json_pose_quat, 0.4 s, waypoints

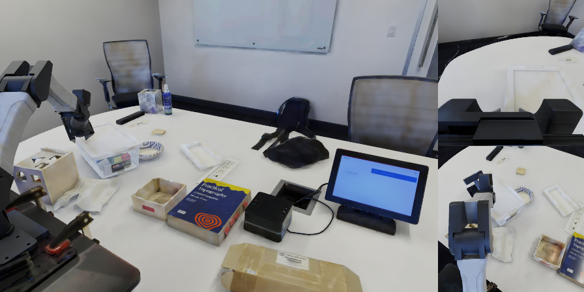R 469 395 125, 28 76 -59, 94 -34 1, 42. Camera -145 -630 615, 77 45 -44, 50 -86 0
{"arm": {"position": [0.469, 0.395, 0.125], "rotation": [0.257, -0.728, -0.513, -0.376], "gripper": 0.042}}

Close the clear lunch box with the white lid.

{"arm": {"position": [0.472, 0.394, 0.168], "rotation": [0.259, -0.723, -0.512, -0.385]}}
